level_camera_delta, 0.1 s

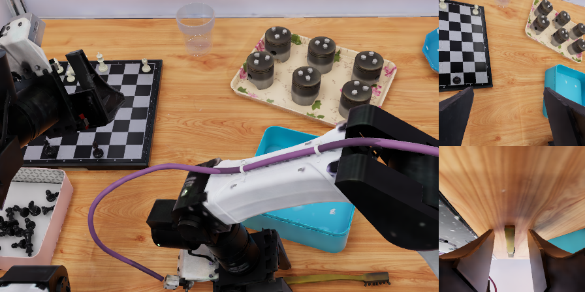R 58 754 334, 30 95 -1, 0 1 100, 42. L -213 532 516, 32 35 88, 91 -38 -18, 86. Camera 765, -4 78 62, 100 5 0

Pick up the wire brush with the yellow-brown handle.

R500500500500500500481 L500500500
